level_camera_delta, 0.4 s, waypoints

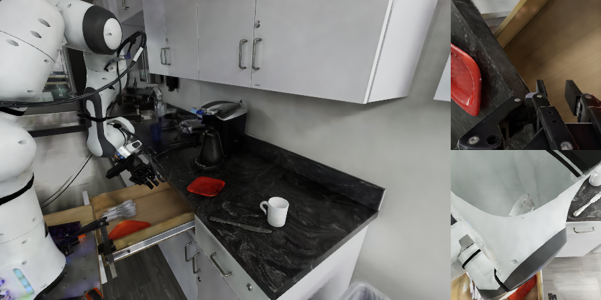R -312 514 860, 58 81 4, -81 58 11, 28. Camera 545, 1 37 93, 100 -2 0

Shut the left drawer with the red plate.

R365518475505531556501
